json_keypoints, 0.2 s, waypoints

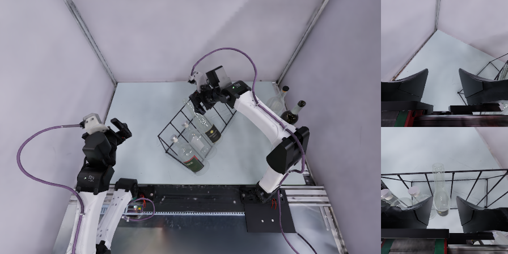R 360 -15 238, 42 58 -70, 81 -59 0, 65. L 217 343 264, 92 30 -25, 36 -90 25, 86. Camera -121 11 856, 51 3 -86, 1 -100 -2
{"right": {"points": [309.4, -84.3, 321.7, 325.7, 10.6, 238.4, 394.4, -39.6, 238.1]}, "left": {"points": [106.9, 306.5, 293.7, 236.6, 295.2, 277.2, 198.1, 390.5, 250.7]}}

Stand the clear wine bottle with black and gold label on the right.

{"right": {"points": [308.0, -75.7, 320.5, 318.8, 19.6, 236.9, 389.7, -26.6, 236.3]}, "left": {"points": [106.9, 306.5, 293.6, 236.6, 295.2, 277.3, 198.1, 390.5, 250.7]}}
